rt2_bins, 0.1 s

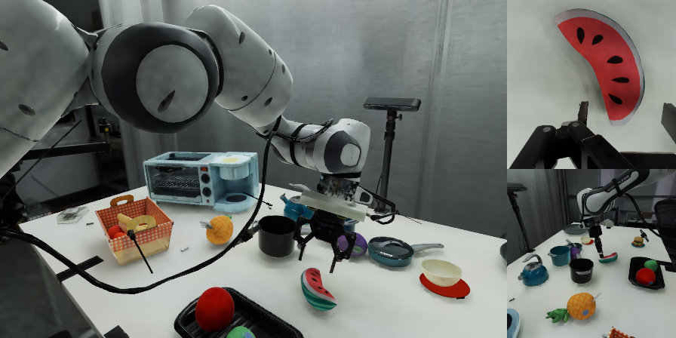R 636 -104 55, -33 9 -94, -28 94 19, 72. Camera 116 -404 468, 70 66 -27, 67 -74 -5

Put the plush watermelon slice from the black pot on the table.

0 129 128 144 128 128 128 0
